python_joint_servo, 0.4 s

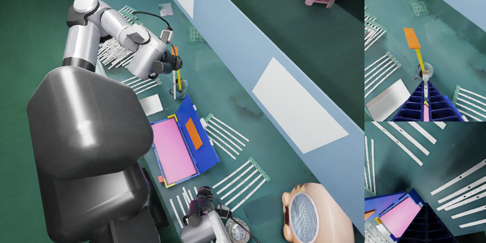R joints -53 -85 91 -137 -27 36 51, 240 -187 92, 31 29 -91, -67 -61 -42, 0. L joints -73 85 -49 -140 65 109 -29, 368 329 353, 50 46 -74, 73 -68 7, 8. Camera 142 -192 969, 19 37 -91, 89 -46 0
right.servo_j([-0.925, -1.491, 1.587, -2.398, -0.468, 0.630, 0.883])
right.gripper.move(0.000)
left.servo_j([-1.283, 1.484, -0.856, -2.448, 1.133, 1.900, -0.514])
left.gripper.move(0.008)

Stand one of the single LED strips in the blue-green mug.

left.servo_j([-1.355, 1.485, -0.979, -2.446, 0.974, 1.904, -0.432])
left.gripper.move(0.000)
